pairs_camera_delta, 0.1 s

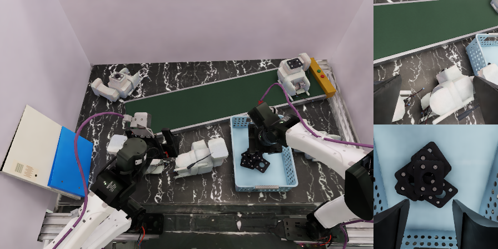R 271 93 971, 4 16 99, 100 -2 -4, 56. L -72 39 847, 33 -63 70, 91 0 -42, 92. Camera 968, -5 -52 -85

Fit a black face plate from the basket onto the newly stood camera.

R: position x=+3 y=+2 z=+8 rotation rx=+2.0 ry=+1.6 rz=+0.7 grip=-1 | L: rotation rx=+0.1 ry=+0.0 rz=+0.0
